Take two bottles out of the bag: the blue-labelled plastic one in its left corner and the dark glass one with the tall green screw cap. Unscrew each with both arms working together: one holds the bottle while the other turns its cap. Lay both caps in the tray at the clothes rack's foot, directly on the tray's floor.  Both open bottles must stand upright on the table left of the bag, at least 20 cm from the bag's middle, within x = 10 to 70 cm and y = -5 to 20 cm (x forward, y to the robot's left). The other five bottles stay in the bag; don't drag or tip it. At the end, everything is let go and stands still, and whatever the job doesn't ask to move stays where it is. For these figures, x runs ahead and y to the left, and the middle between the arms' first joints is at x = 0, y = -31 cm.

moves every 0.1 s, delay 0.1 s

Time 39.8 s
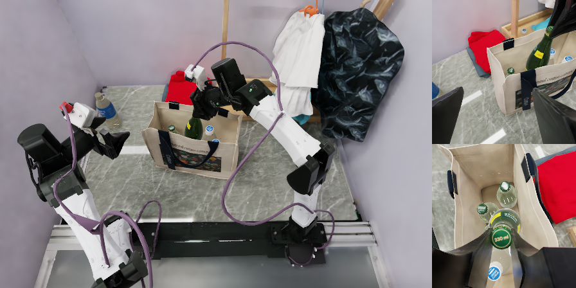C559 R488658376421553530538505592025 L441644347555510583583508444087

R527403482516523519490 L550516499509517503500
R527415480515527516490 L549514500509516503500
R523426468514530514490 L549511502510515504500
R522432458514532514490 L547511503511513504500
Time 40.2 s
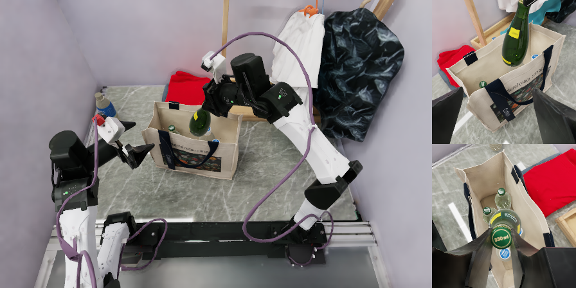C559 R496642367427547549556501583025 L460648343575506565564516425087

R523439453514536514490 L548512504512513504500
R526447453513539513490 L548513506513512504500
R525454464512539513490 L546512508513511504500
R526460477511539513490 L545513510513511505500
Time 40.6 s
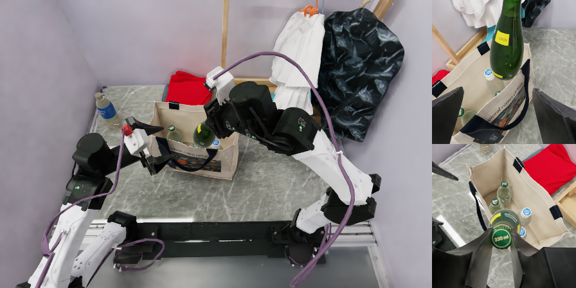C559 R500634345438543566571495570025 L477651339588503547544525414087

R523462495510533514490 L535511511511507504500
R520462507510528515490 L527509510510505503500
R512467516509522514490 L513506510508501502500
R507472517508517512490 L505504508506499501500
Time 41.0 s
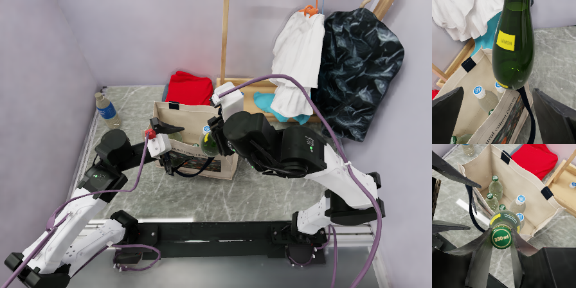C559 R505631339451540577583494556025 L487653340593503537534533412087

R502472516507513512490 L500504507504498500500
R499473513507510512490 L500506506502498501500
R497473513507509512490 L500507505
R497473513507509512490 L500509505
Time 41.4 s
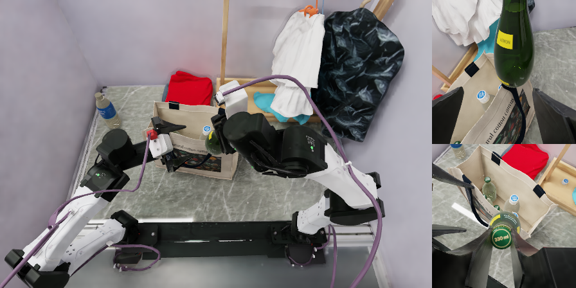C559 R507631340454540579585493553025 L487652340593501538535536413087

R497474512507509512490 L500508504
R497476511506508511490 L500506503
R497481509505506510490 L500502502
R497486506504504507490
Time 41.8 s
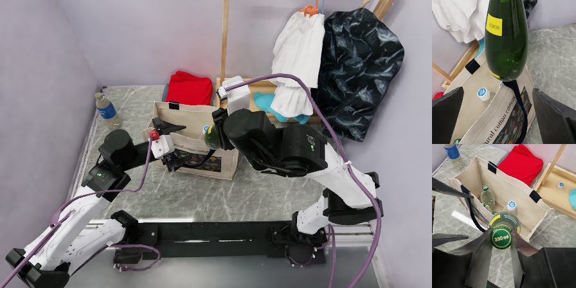C559 R507626342457534584588496547025 L487654341592502539536536414087

R496491503502502505490
R496495501501500503490
R497499500
R498501499
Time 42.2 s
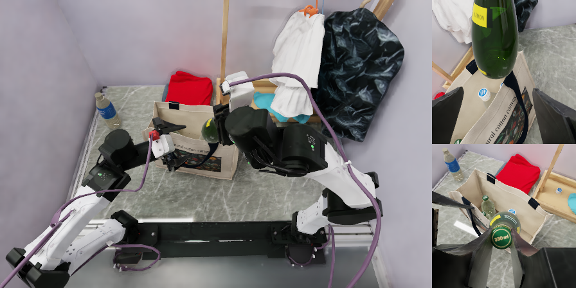C559 R506624344458529586590499545025 L487654342592502539536536414087

R498502498
R499503498
R499503498
R499503498
R499503498
R499503498
R499503498
R499503499
R499503499 L505500503
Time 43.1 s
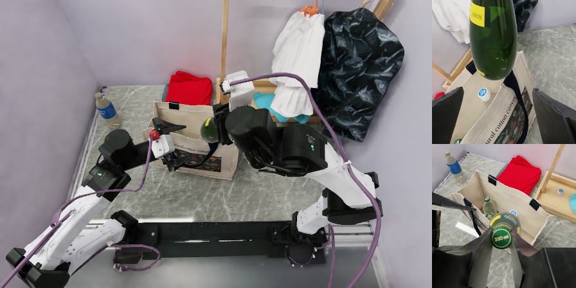C559 R506623344457529586589500545025 L487654342592502539536536414087

R500503499 L510500506501500500500
R501503499 L521498513
R501502500 L529495518503500499500
L533490520505499498500
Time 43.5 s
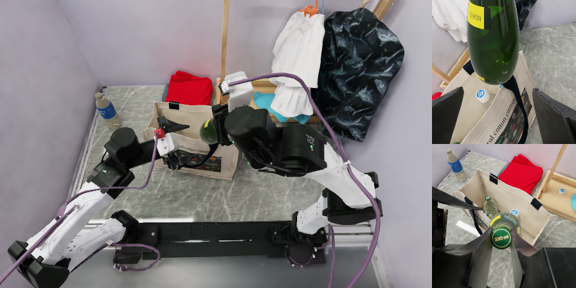C559 R505624343456530585589500546025 L492658344592506538534534412087

R502499500 L532483520507498497500
R502499500 L529475518508498496500
R502499500 L527468516509498494500
R502499500 L522468513508498494500
